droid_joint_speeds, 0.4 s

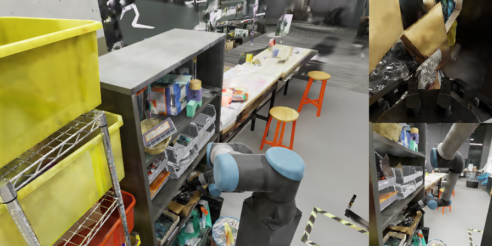R joints -209 33 37 -157 -34 161, 678 7 -572, 39 74 -55, 1 60 80, 40. Camera -353 534 721, 74 -39 -54, -47 -88 0

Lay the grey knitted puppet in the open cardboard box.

[-0.25, -0.39, 0.58, 0.16, -0.04, -0.43, 0.52]
